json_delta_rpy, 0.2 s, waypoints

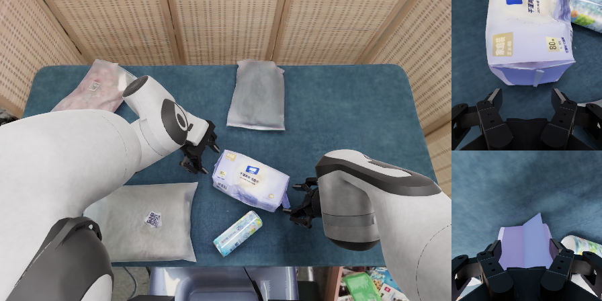R 380 -194 75, 22 46 -86, -91 42 -1, 65. L 492 48 69, -20 -46 -86, -91 41 -1, 65. Camera 230 3 851, 35 0 -94, 3 -100 1

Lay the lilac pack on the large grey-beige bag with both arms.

{"right": {"position": {"x": 7.5, "y": 9.4, "z": -22.4}, "rotation": {"roll": -0.8, "pitch": 1.0, "yaw": 0.6}}, "left": {"position": {"x": -3.7, "y": -12.2, "z": -16.7}, "rotation": {"roll": 0.3, "pitch": 0.1, "yaw": -0.2}}}
